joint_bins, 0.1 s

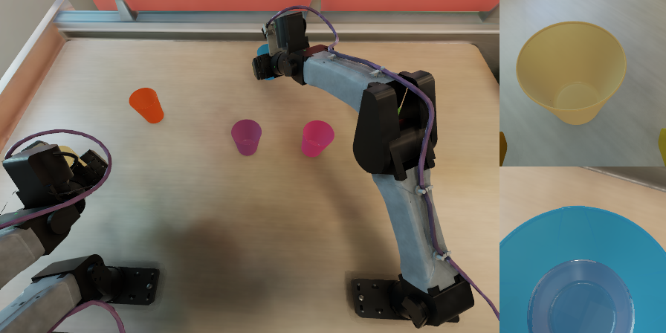R joints 25 151 127 -14 2 0, 627 -29 65, 73 30 -62, 39 -92 2, 68. L joints 13 56 13 2 -28 -22, 232 444 80, 54 61 -58, 75 -66 0, 92. Camera 53 -2 549, 41 4 -91, 4 -100 -2

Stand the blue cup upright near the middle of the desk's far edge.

128 128 127 129 128 129 176 128 128 128 128 128 128 255
